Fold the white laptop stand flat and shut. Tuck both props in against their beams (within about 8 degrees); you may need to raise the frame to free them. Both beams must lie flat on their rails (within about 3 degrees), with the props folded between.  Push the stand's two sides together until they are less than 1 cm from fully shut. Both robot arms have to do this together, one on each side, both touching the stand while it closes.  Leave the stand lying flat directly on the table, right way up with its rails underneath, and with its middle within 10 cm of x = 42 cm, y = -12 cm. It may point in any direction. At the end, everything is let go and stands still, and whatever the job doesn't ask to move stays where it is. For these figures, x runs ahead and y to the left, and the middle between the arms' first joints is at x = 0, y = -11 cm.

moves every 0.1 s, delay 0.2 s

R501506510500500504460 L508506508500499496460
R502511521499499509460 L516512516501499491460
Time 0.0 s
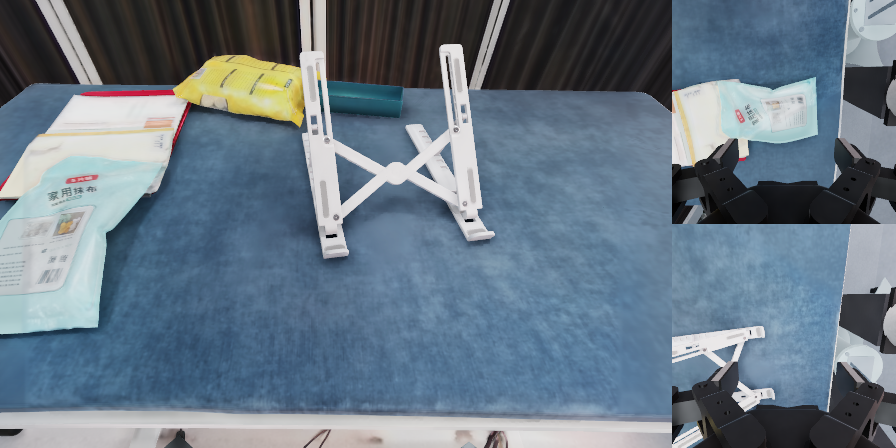C547 R551511312500600498503498400085e552425195 L427511315499600499499499400085e427425198

R503518533499498514460 L525519525501498486460
R504524541498498517460 L530526531501498482460
R504526543497498517460 L530528532500498482460
R502528545496497517460 L530529533500498482460
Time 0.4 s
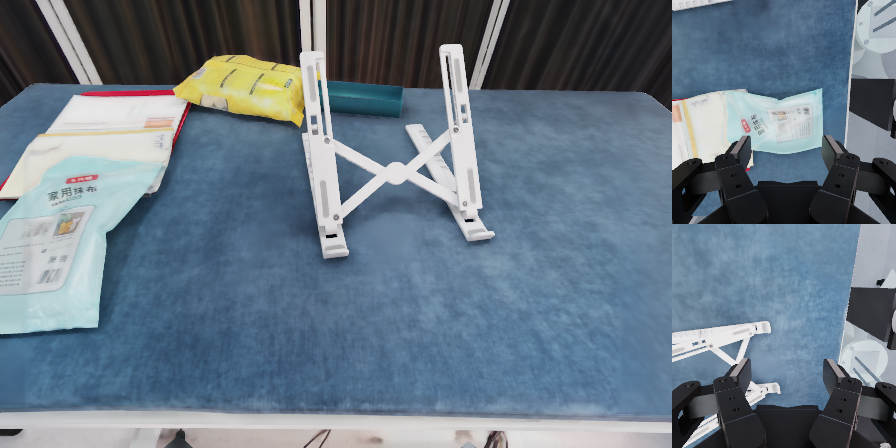C547 R552514317490599499503500400054e554423202 L433514320509600502501502400054e426423202

R501528547496497518460 L531529534500499482460
R500526546497497517465 L530527533500499483464
R501527547497497517474 L530527534500499482473
R502528548498497517484 L530528535501498482483
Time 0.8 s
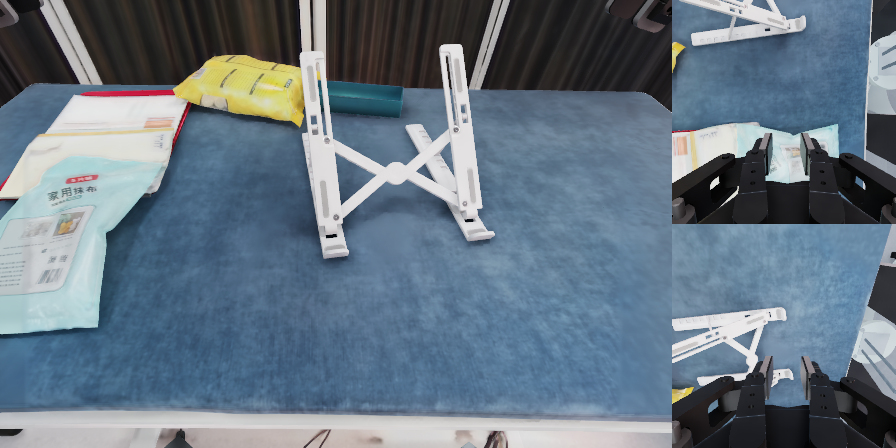C547 R553521328472596497505498400016e556419218 L441522328526596503504502400017e423420214

R502528546498497516493 L529527534501498483493
R503530546498497516500 L528529534501498484500
R502530545497496516500 L529531535501498483500
R501529541496496516500 L527530534501498484500
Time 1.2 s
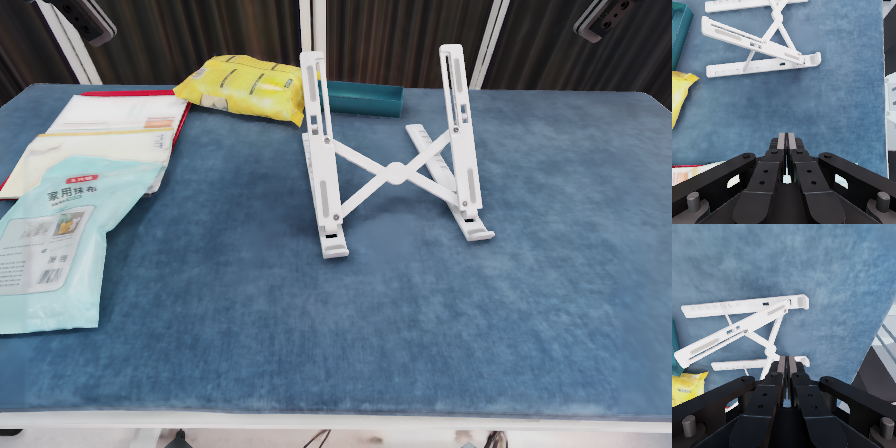C547 R555528340457590496506499400001e558418237 L450528336543590505507502400001e423418227

R500530541496496517499 L527533534501498484499
R501531542497496518499 L527534535502498484499
R502530540497496517499 L526533534502498485499
R503533540497496518499 L526536533502498485499
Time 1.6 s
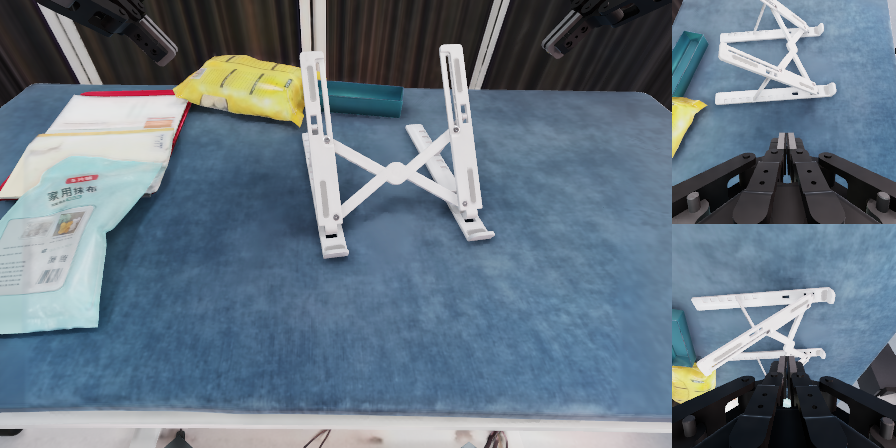C547 R554535351443582494508499400001e558423257 L459535343559580507510502400001e425418241

R502535540497496518499 L527537532501499484499
R500534538498496518499 L527535529501499484499
R498536534498496517499 L525535527501499484499
R496534529498496516499 L522533524501499486499
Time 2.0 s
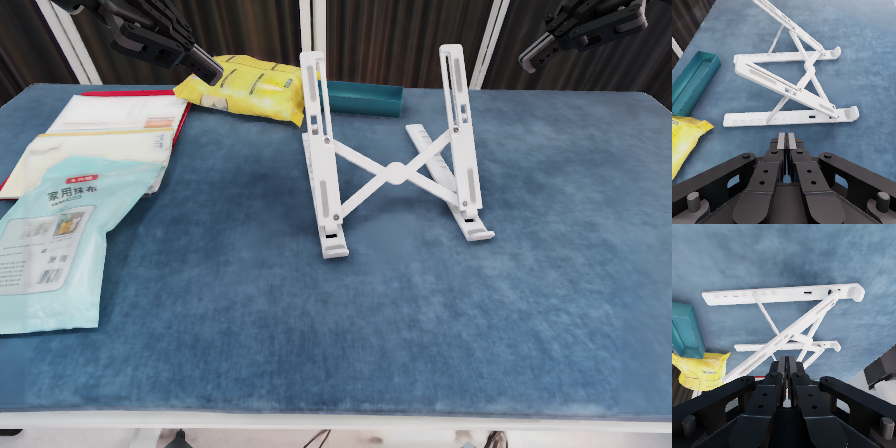C547 R555544361430571492510499401001e560431274 L467544351571570510513502401001e430422256

R495531525498496515499 L519530521501500487499
R495526521499496513499 L516526519501500488499
R496520518499497511499 L513522516501500490499
R496516513499498509499 L511518513501499491499
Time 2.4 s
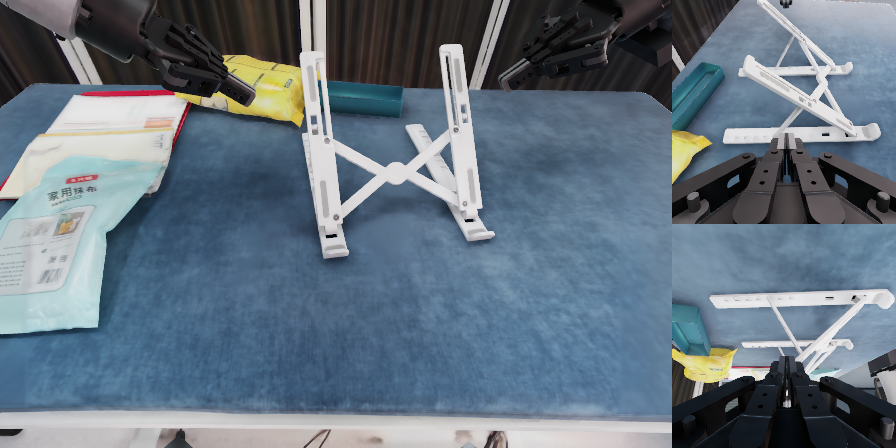C547 R554553367422561489513499401001e563441287 L473553356579561512514500401001e433427268

R496513510500498508499 L509515510501499493499
R496511507500498507499 L508513508501500493499
R496510505500498507499 L508512507501500494499
R496509504500499507499 L507511506501500494499
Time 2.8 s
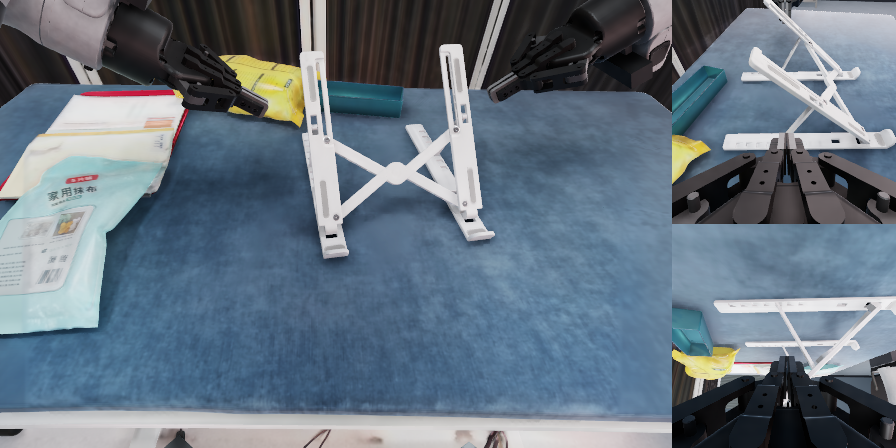C547 R554557370418556488514499401001e566448292 L475557358582556512515500401001e435430275

R496510504500499507499 L507512506501499494499
R496508503500499506499 L506510505501499494499
R497506503500499505499 L505508504500500496499
R497503502500499504499 L504506504500500497499
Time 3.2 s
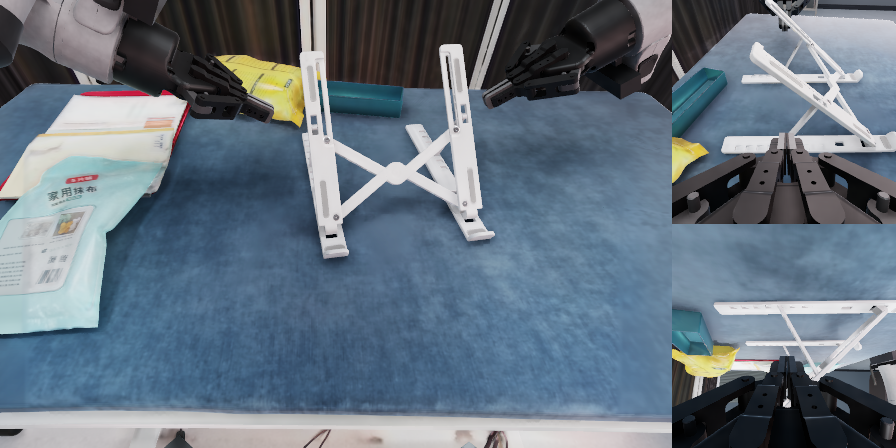C547 R553560370416553488514500401001e567450294 L476559359584553513515500401001e435432278

R498501502500499504499 L503503504
R498500502500499504499 L503502503501500497499
R498500502500499504499 L503502503501500497499
R499502501 L502503502
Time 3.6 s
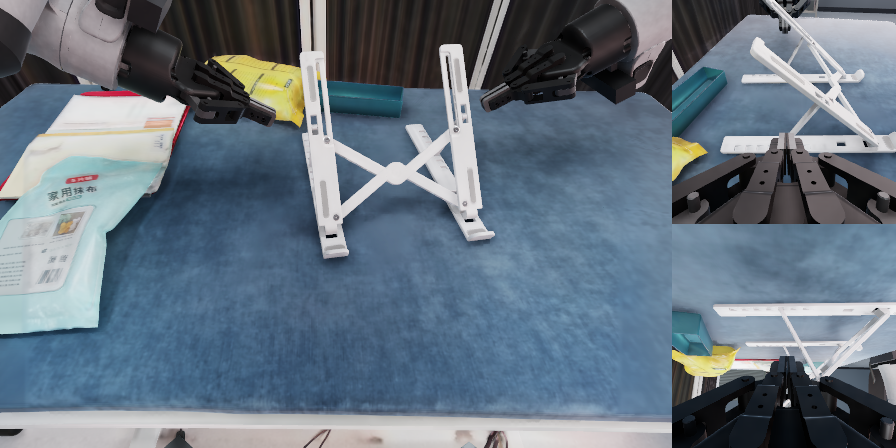C547 R553560371416552487515500401001e567452295 L477560359584552513515500401001e435433279

R499502501 L502503502
L501502501
hold
hold
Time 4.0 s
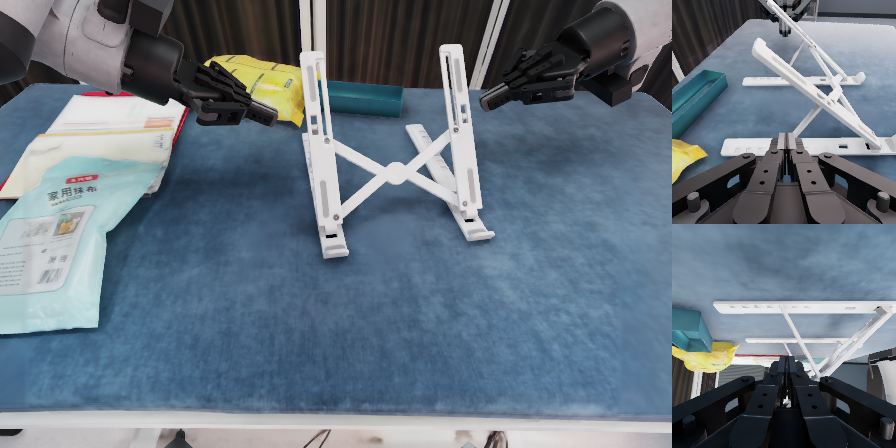C547 R552561371414550487515500401001e568453296 L477561360586550513515500401001e435434281

hold
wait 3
R490501499 L510499502
R480502499 L519500506
R468502497 L530500507
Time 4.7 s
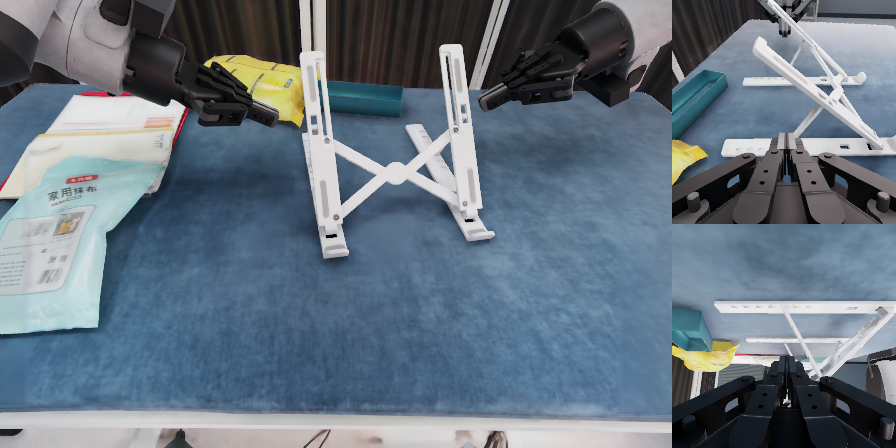C547 R552561371414550487516500401001e568453296 L478561360586550513515500401001e435434281

R461503494 L537502508
R467499491499501497499 L532501505499499503499
R476494488499502496499 L524499502498499504499
R488481485500503496499 L513489496498498504499
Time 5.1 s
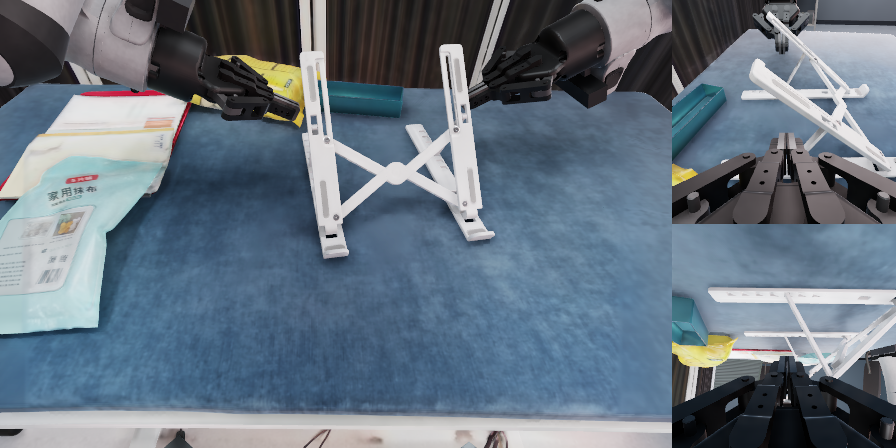C547 R542561371413547484518501402001e566453296 L487559361587547513514501401001e437435281

R497471484500504496499 L505479493498498504499
R502465480500504496499 L501470487498497503499
R504462476499504496499 L500463479498497503499
R505463470499503496499 L501462470497498504499
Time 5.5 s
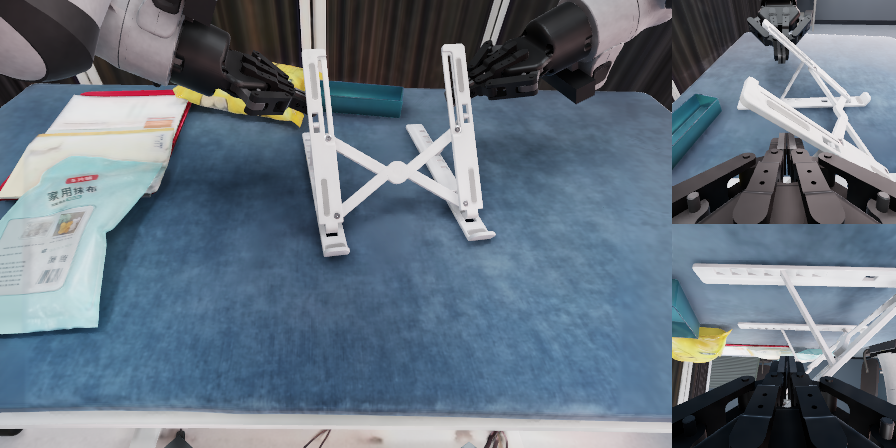C547 R539555369413547485518501402001e564448293 L491556362587547513514501401001e438433278

R505464465499502496499 L502462464497499504499
R505479462498501496499 L502477461497499505499
R505493461498501496499 L501492461497500505499
R504514462498501496499 L500514462497500505499
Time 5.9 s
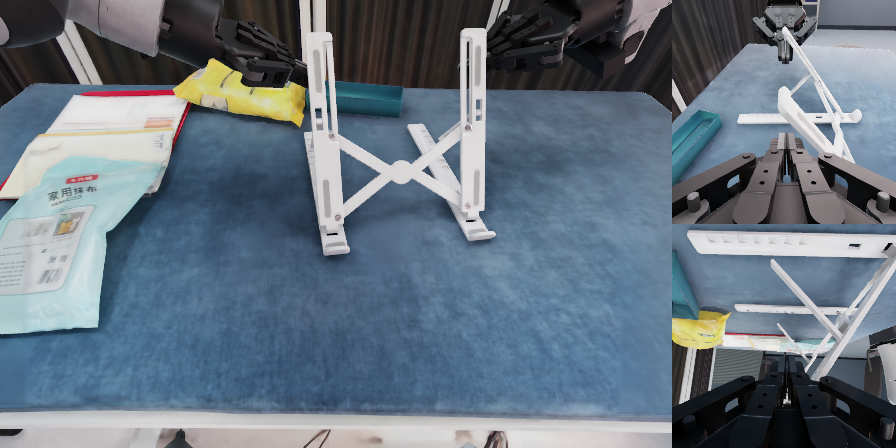C547 R540545364413548487516502401001e563441286 L493545357587546515516501401001e436428270

R504530465498501497499 L500530465497500504499
R505541468500500496499 L500540469498499504499
R506544471500500496499 L501544473499499504499
R505536479500500496499 L501536480500499504499
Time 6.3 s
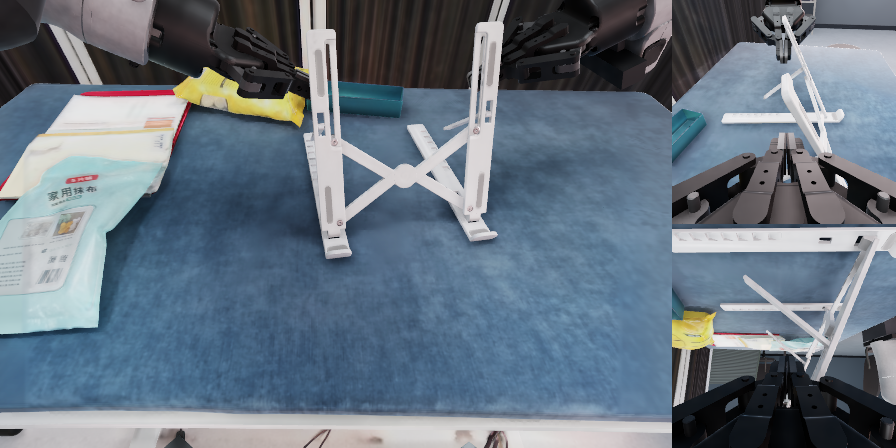C547 R541550356413547486515500401001e563438283 L493549348587547513515499401001e436426267

R504532482501500497499 L501533483500500504499
R504529485501500497499 L501529485500500504499
R503527486501500497499 L500527486500500504499
R503525487501501497499 L500524487499500504499
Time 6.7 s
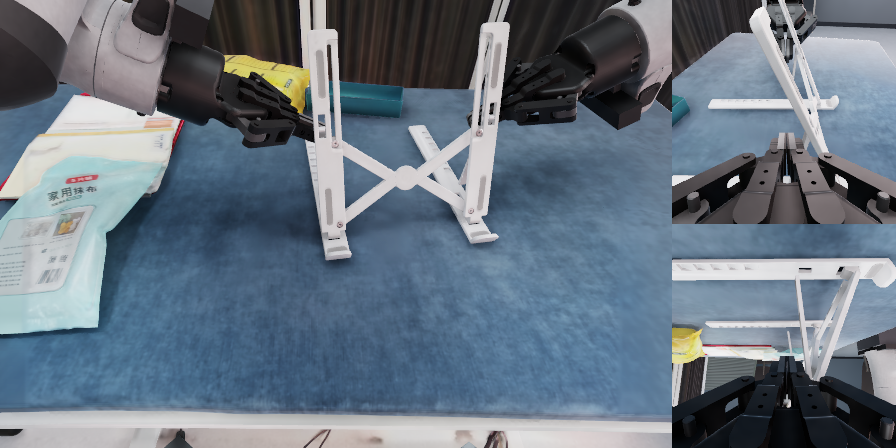C547 R542558350413548486516499401001e564440285 L494558343587547514516500401001e437428271

R502519490501501497499 L500519489499500504499
R502517491501501497499 L500516489500500503499
R501514493501501497499 L500514490500500503499
R501514493501501497499 L501514489500500503499
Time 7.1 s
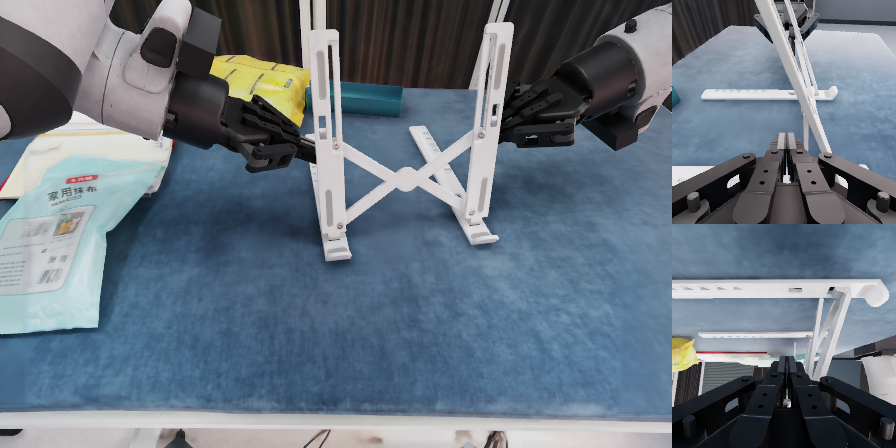C547 R543563348414548485516499401001e564441287 L494563341587548514516499401001e439430274

R501515492501501497499 L501514489499500503499
R501516492 L501513488499500503499
R501516492 L500513489499500503499
R501513494 L500510490
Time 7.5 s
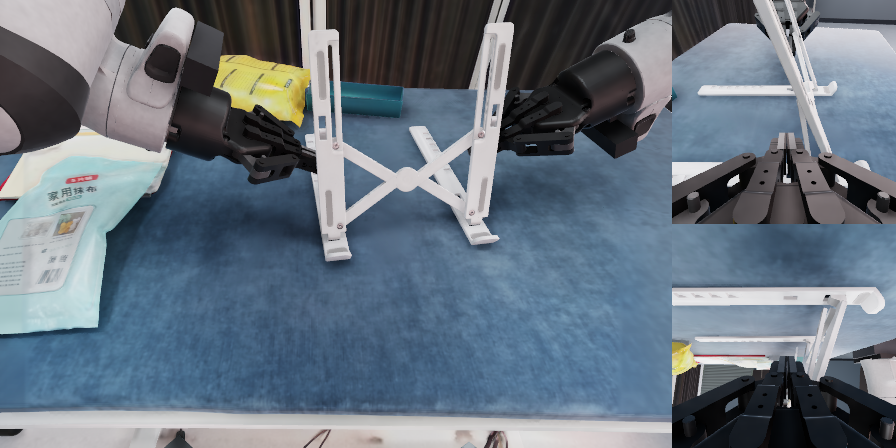C547 R543565346414548485516499401001e564442287 L494566340587548514516500401001e439431275

R501510495 L500508491
R501508497 L500506493
R500507497 L500505493
R500507497 L499505493
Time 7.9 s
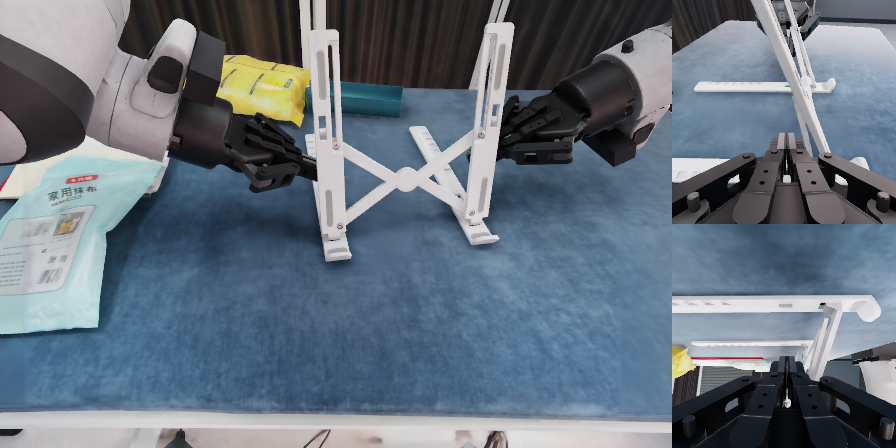C547 R543567345414548485516499401001e564442288 L494567339587548514516499401001e440432276

R500507497 L499505493
R500505497 L499505494
R500502498 L499503496
L498501499
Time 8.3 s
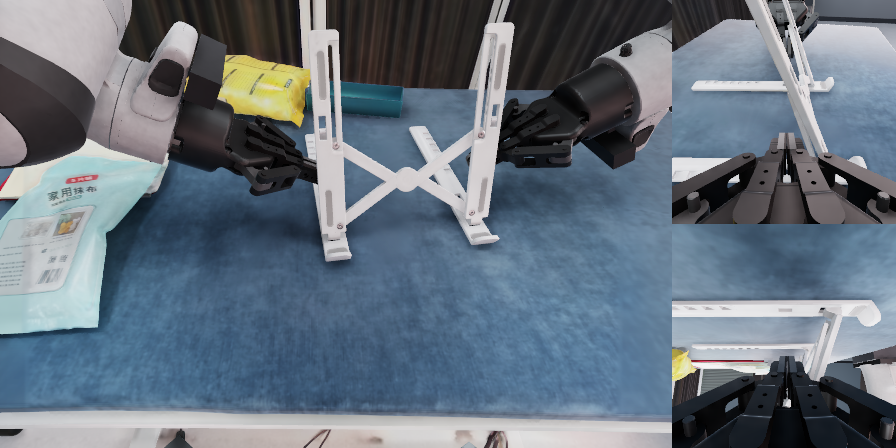C547 R543569345415550486516499401001e564442288 L495568338586549513516499401001e440432276

R500498500 L498499500
R500497500 L498498501
R500497500 L498498501
R500497499 L499498501
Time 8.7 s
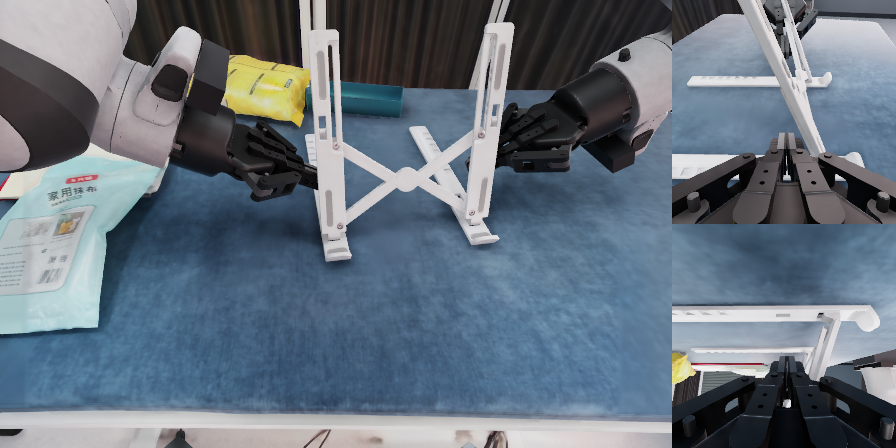C547 R543569345415550486515499401001e564442288 L494569337585550513516499401001e440432276

R500497499 L499498501
L500498500
L500498500
hold
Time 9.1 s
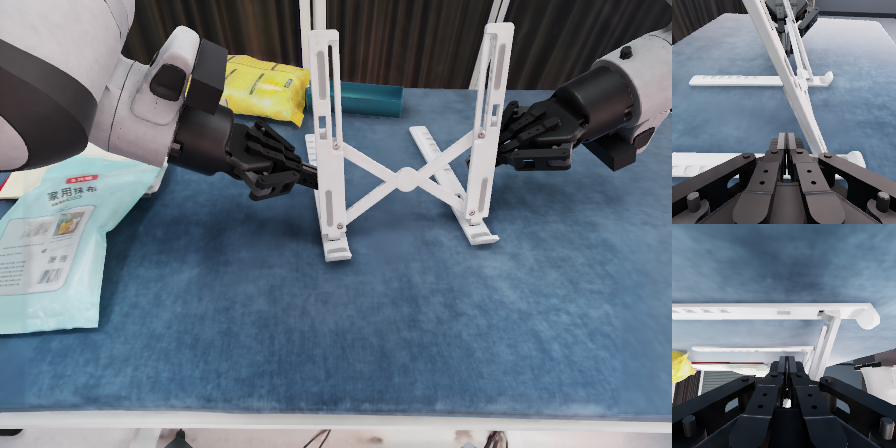C547 R543568345415551487515500401001e564442287 L494569337585550514516499401001e440432276

hold
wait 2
R500495501 L490492497500501500499
R500488502500501501499 L480484494
R498478511 L476468484
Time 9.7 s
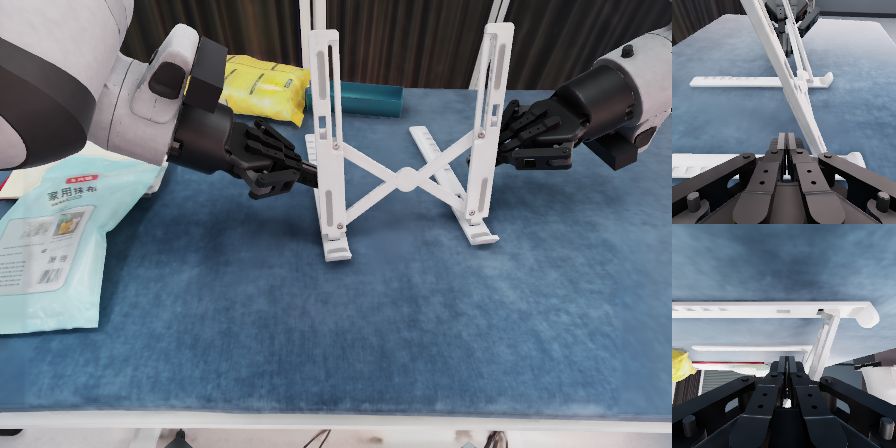C547 R543568345415551487515500401001e564441287 L494568337585550514516500401001e439431274

R496469520 L475454475
R495464523499500500499 L488447469
R495463525499500499499 L500446466
R496468520 L516459475498502500499
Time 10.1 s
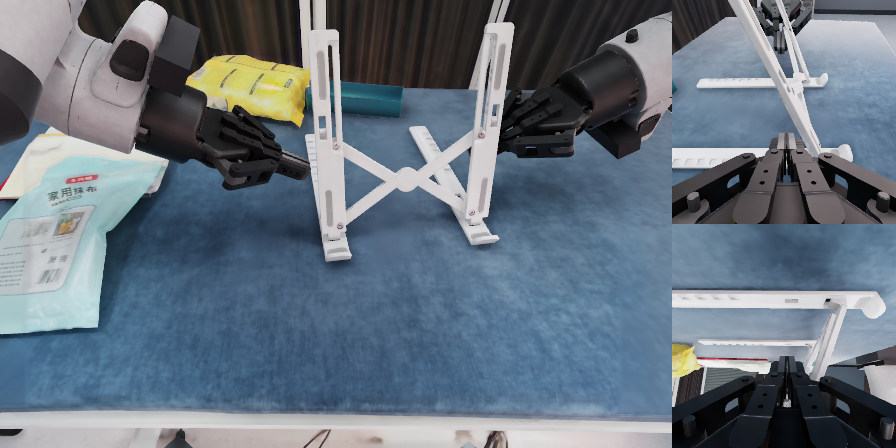C547 R543563348415551489514502401001e564439284 L488560334585551514516501401001e436426266

R497473514497499498499 L527474484498502502499
R498484508497498497499 L526487501497502505499
R499492504497498495499 L521496515497501507499
R499501507497498493499 L510500530497500508499
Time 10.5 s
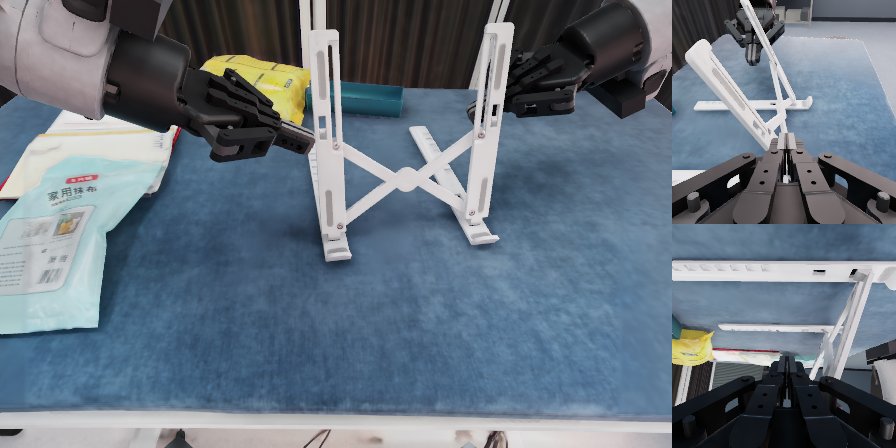C547 R542554354416553491512503401001e563436281 L493549328585550513515501401001e433421254

R499508512498498490499 L503502540497500509499
R499516520499498488499 L499508543496500513499
R498520526499498486499 L498515542495501515499
R498527531499498484499 L492516541494501517499
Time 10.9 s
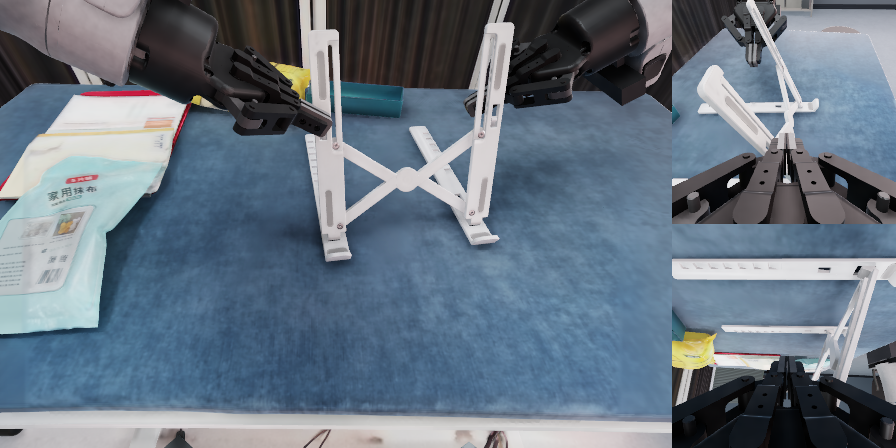C547 R541555357419559491513502401001e561436281 L494547336581557514516502401001e434421254

R499534533499498483499 L487514540494501518499
R499537530499498484499 L482523537495501516499
R500538527499498486499 L479533533496500514499
R501537524498498487499 L476543529495500513499
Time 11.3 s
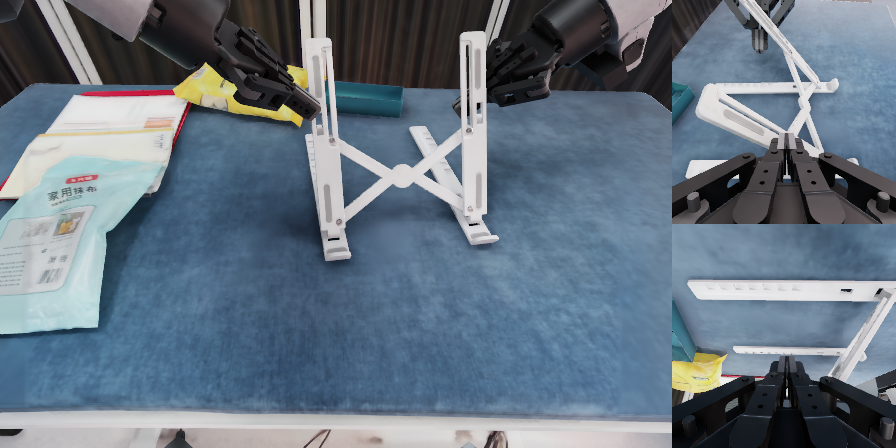C547 R540561364429570493513503401001e558437283 L490549346571570512515502401001e436423258

R502529518498499490499 L481540522495500510499
R502527516498499490499 L484541526495500510499
R503527515498499490499 L487542531496500510499
R502527515498499489499 L488542534496500511499
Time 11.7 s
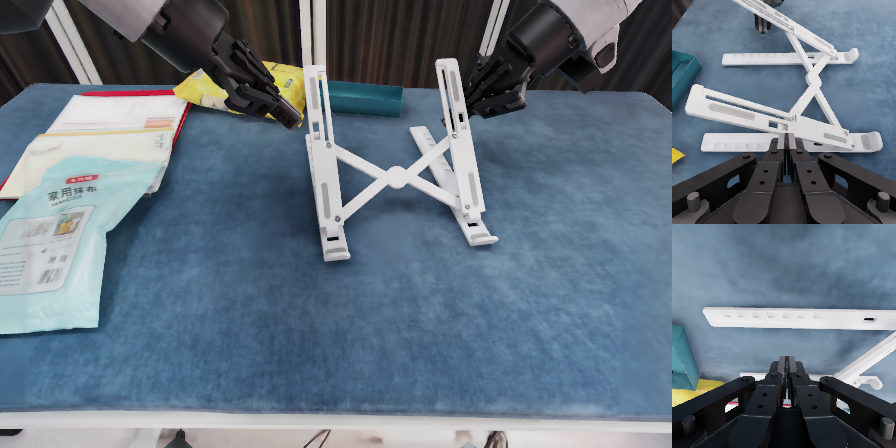C547 R540568369436577493514502401001e555440287 L484558351563577511515501401001e439426265

R502524513498499491499 L490538530497500509499
R501521512498499492499 L496536528497500508499
R502518510498499492499 L500533524497500507499
R502516509498499493499 L503530522497500506499
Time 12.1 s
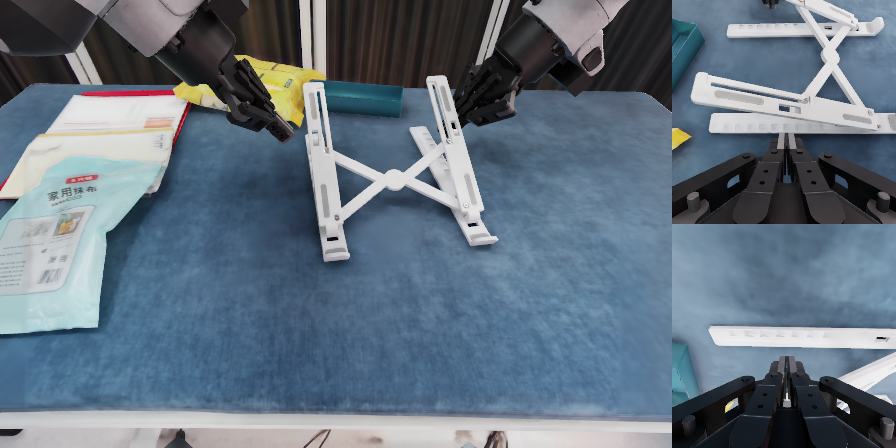C547 R540573371442581494514502401001e553442289 L482567357557582510515502401001e442430273

R502514508498499494499 L504527520497500506499
R502513508498499494499 L504524518497500505499
R502512508498499495499 L504521516497500504499
R502512507498499495499 L503520514498500504499
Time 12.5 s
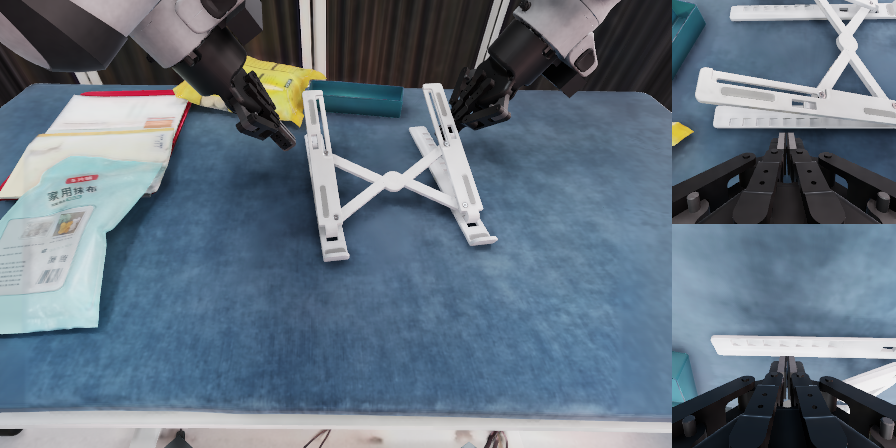C547 R540575372446584494514502401001e552443289 L482572361553584509515501401001e444434278

R502512507498499495499 L502519513498500504499
R503512507498499495499 L502519513498500504499
R503512507498499495499 L502518512498500504499
R502511506497499496499 L502516511498500503499
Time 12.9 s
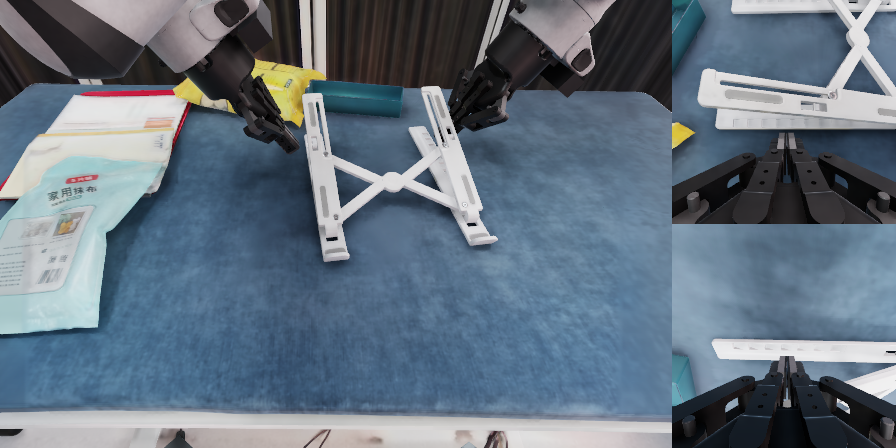C547 R540576373448585495514502401001e551443290 L483574363552585509515501401001e446436280

R502510506497499497499 L501514509498500503499
R502509506497499497499 L501512507498500502499
R502509506497499497499 L500511506498500502499
R502508506497499497499 L500510506498500502499
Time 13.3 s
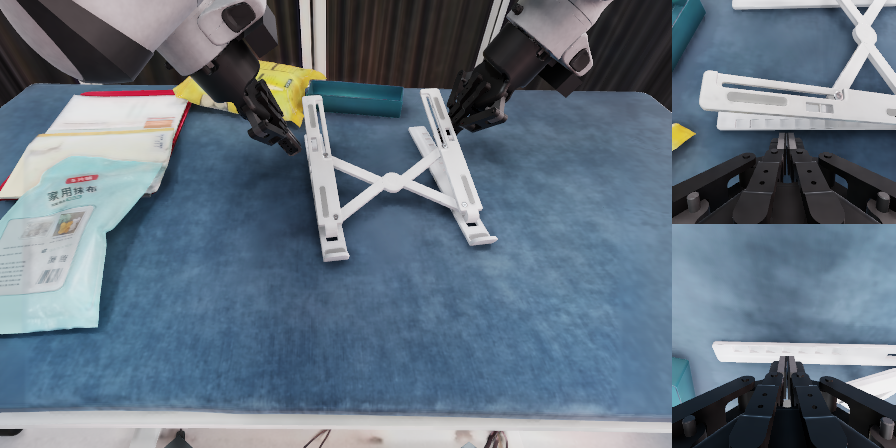C547 R540577373448586495514502401001e551444290 L483576364551586509515502401001e447437281

R501507505498499498499 L500510506498500502499
R501505503 L500509506
R500503501 L500508505
L500505503
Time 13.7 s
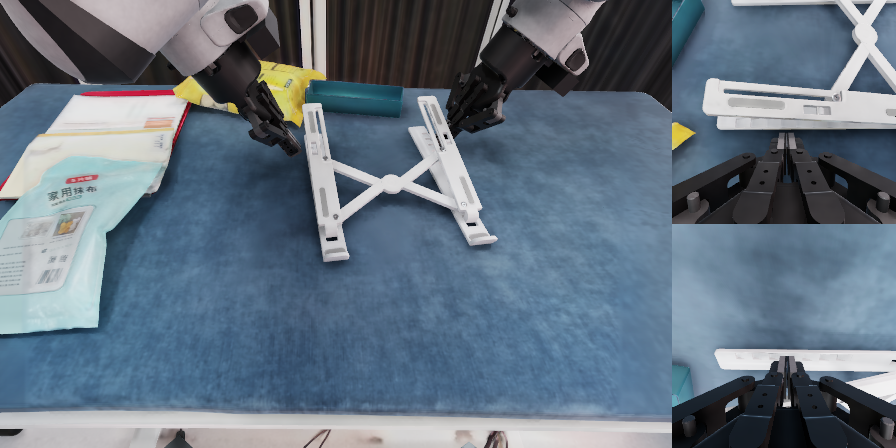C547 R541579374451587493515501401001e550445292 L483577365550586508515501401001e447438282

R500497498
R500496498
R500497498 L500497499
R499497498 L500497499
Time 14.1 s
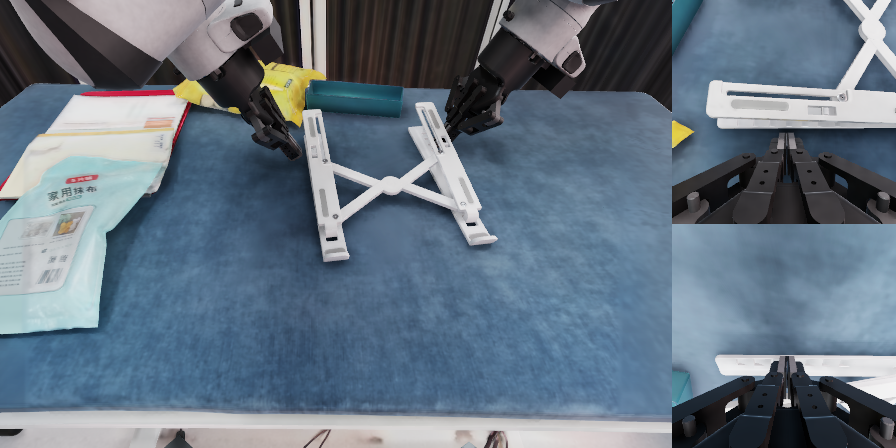C547 R541579375451587492515500401001e550446292 L483579366549587507515500401001e448440284

R499498498 L500497498
R499498498 L500497498
R499498498 L500497498
R499498498 L500497498
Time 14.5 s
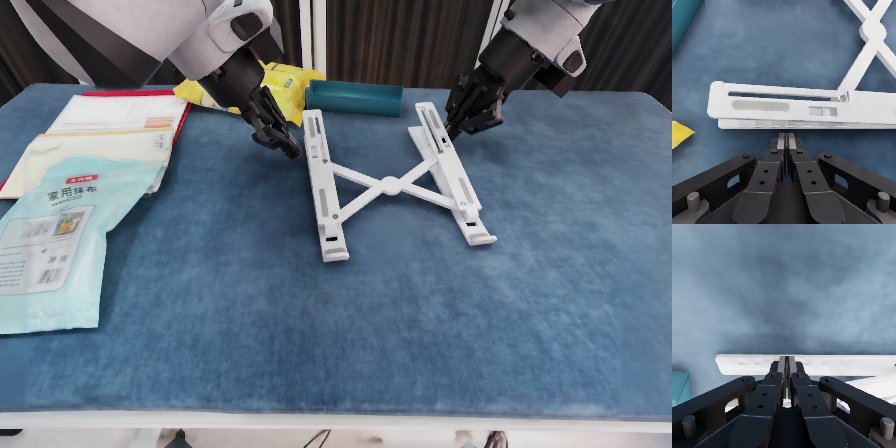C547 R541579375451587492515500401001e550446292 L483579366549587507515500401001e447440284

R499498498 L500497498
R499498498 L500497498
R499498498 L499498498
R499498498 L499499497
R499498498 L499500497
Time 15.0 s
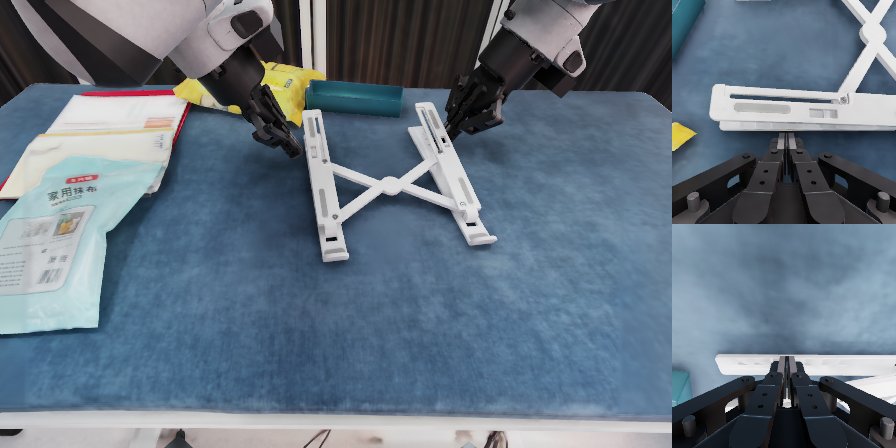C547 R541579375451587492515500401001e550446292 L484578366550587508515500401001e447440284

R500499498 L499501497
L499500497
hold
hold
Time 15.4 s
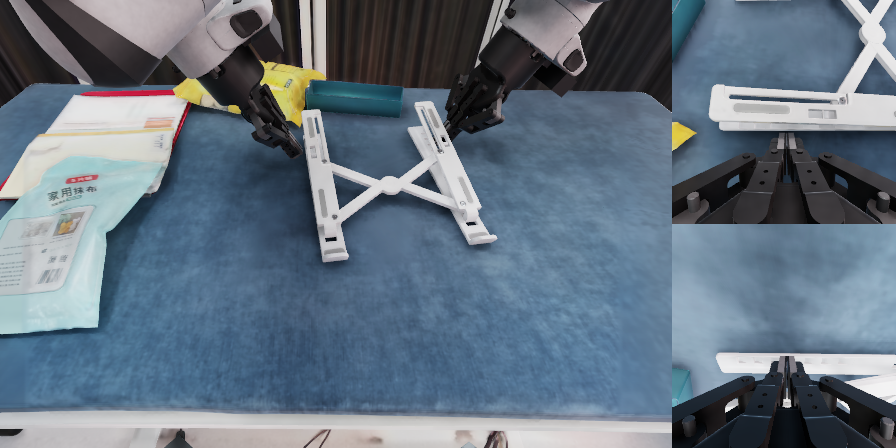C547 R541579374451587492515500401001e550446292 L483579366549587507515500401001e447439284

hold
hold
hold
hold
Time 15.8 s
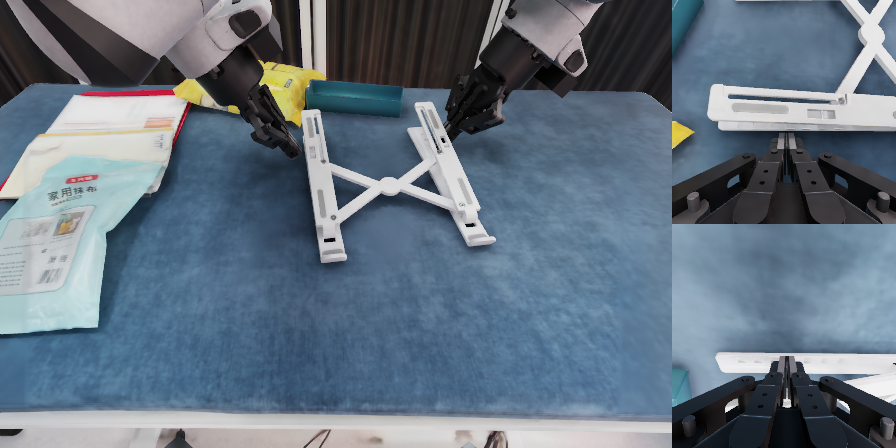C547 R541579374450586492515499401001e550446292 L484578365549587507515500401001e447439283

R501500500 L507501502
R502500499500501500499 L515501503
R495500498 L516501503
R488500497 L514501505
R476500496 L509501506
R466500496 L506501507
R459501496 L505501507
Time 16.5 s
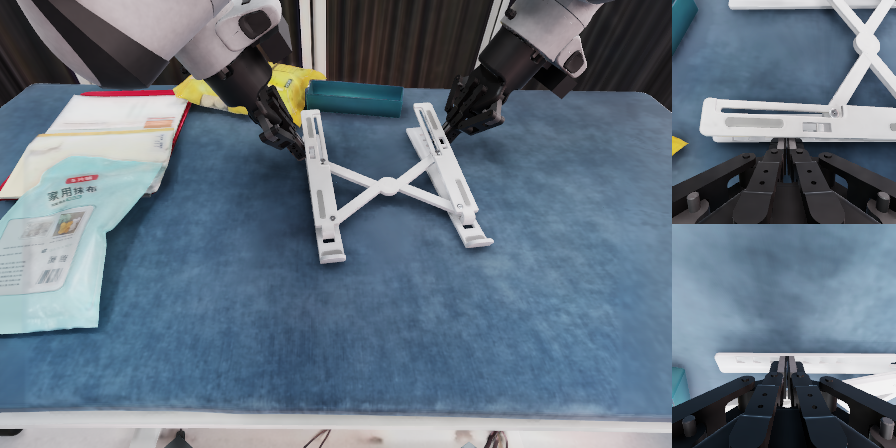C547 R539578373450586491516499401001e549445291 L486578365550587507514500401001e448439283

R456501496501502499499 L505501507
R455501496501503499499 L505501507
R457501496501503499499 L505502506
R459501496501504499499 L504503505
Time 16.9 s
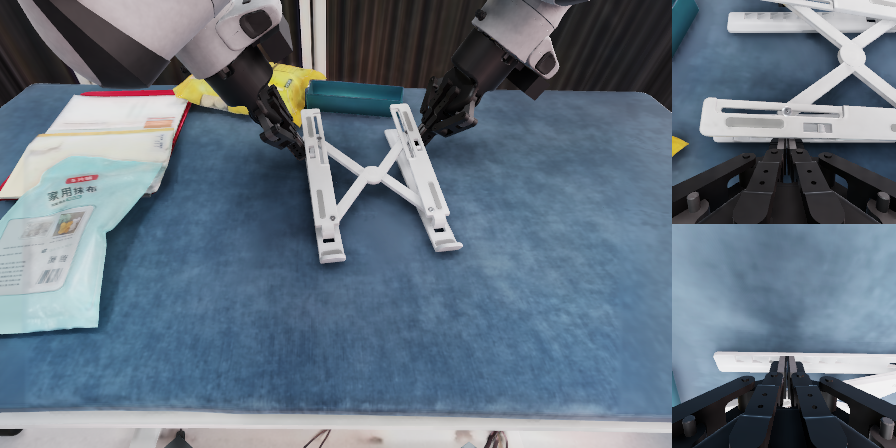C547 R527578371450586491517499401001e547444290 L487578365550587507514500401001e448439283

R462501497501504499499 L501504503
R472501498501504499499 L499505502
R476500499501503499499 L500504502
R480500500501503499499 L502503501
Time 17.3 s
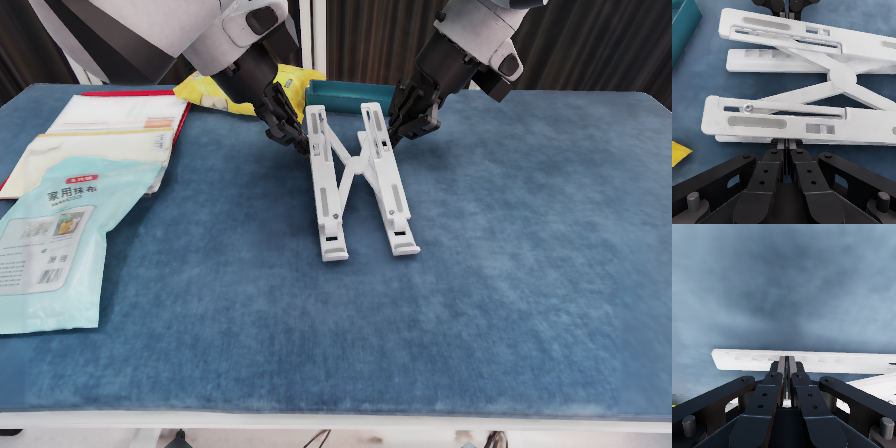C547 R515579369450586491517499401001e543443289 L488578366550586507514500401001e448440284

R482501500501503499499 L504501501
R484501501501504499499 L504500501
R485501501501504500499 L504499501
R489501502501504500499 L502499500
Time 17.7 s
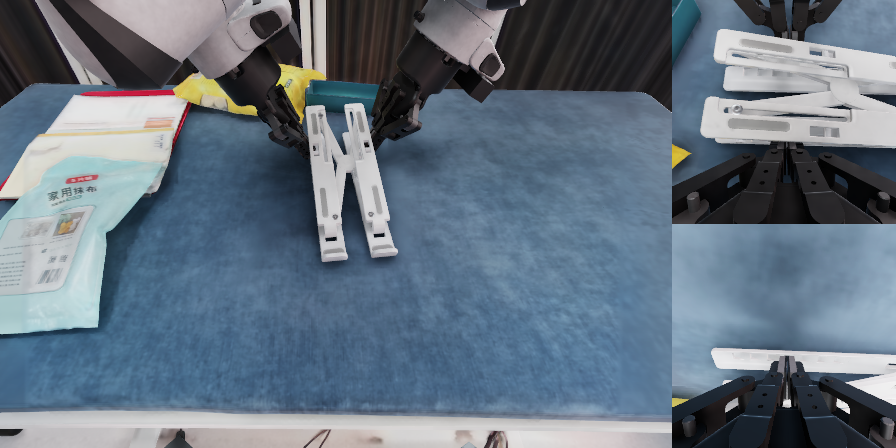C547 R510578368451586491517499401001e541443288 L489579366549587507515500401001e449440284

R490501502501503500499 L504499500
R490501502500503499499 L506499500
R489501502500503499499 L508499501
R488501502501503499499 L509499501
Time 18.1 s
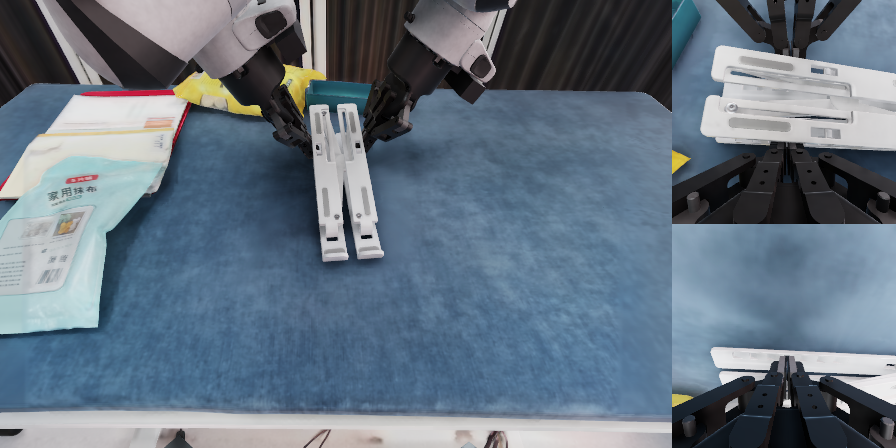C547 R508578368450586491517499401001e540443288 L490579367549587507515500401001e450441284

R490501503501503499499 L506499500
R493501503501503499499 L503500500
R496501503501504499499
R497502504501504499499
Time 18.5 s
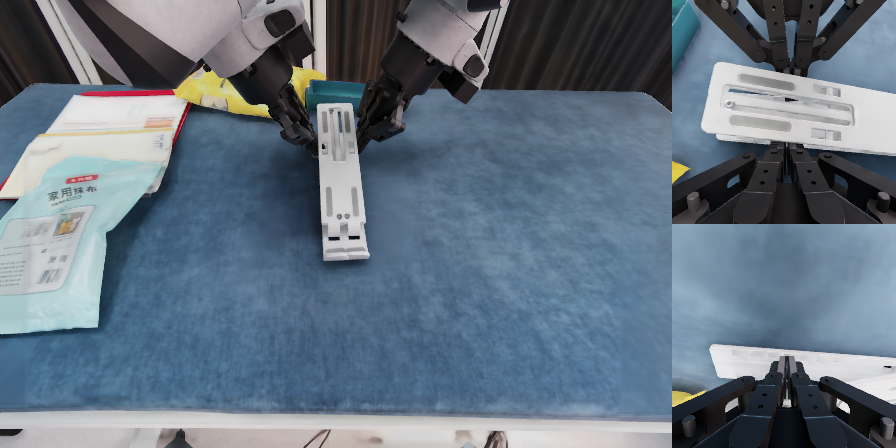C547 R505578368450586491517499401001e540443288 L493579367549587507515500401001e451441284

R498502504501504499499
R497502503501503500499
R498501502
R499501502
